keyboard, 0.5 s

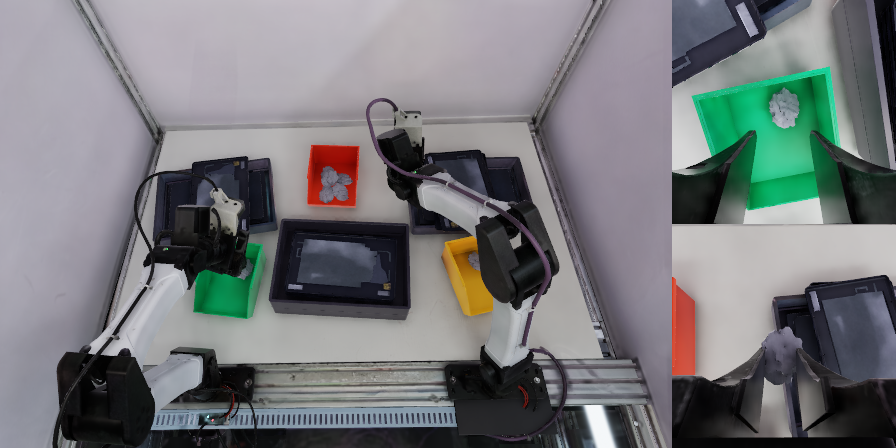R 148 813 659, 19 51 84, 98 -14 -14, 29. L -267 858 432, 20 80 57, 94 0 -33, 52. Camera 953, -3 85 52, 100 3 0

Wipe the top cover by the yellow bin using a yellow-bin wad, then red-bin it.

R> a100 f3 w57 k1 q23 j3 x16
